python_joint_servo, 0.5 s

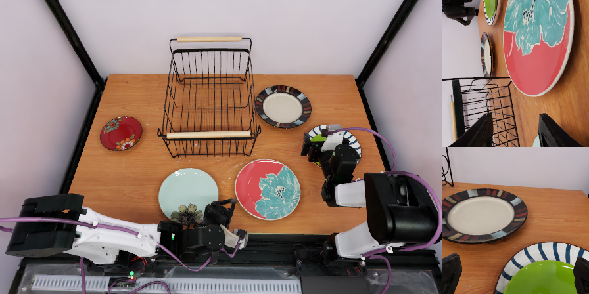R joints -2 88 16 58 -2 -3, 378 -311 111, 97 0 -24, 1 -100 3, 88. L joints -87 78 26 16 -43 57, 132 -13 107, 72 -55 -42, -40 17 -90, 35. Camera -121 2 851, 52 2 -85, 2 -100 -1
right.servo_j([-0.029, 1.540, 0.278, 1.018, -0.032, -0.051])
right.gripper.move(0.088)
left.servo_j([-1.518, 1.361, 0.452, 0.288, -0.757, 1.003])
left.gripper.move(0.035)

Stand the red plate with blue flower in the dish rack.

left.servo_j([-1.574, 1.493, 0.578, 0.193, -0.761, 1.016])
left.gripper.move(0.033)
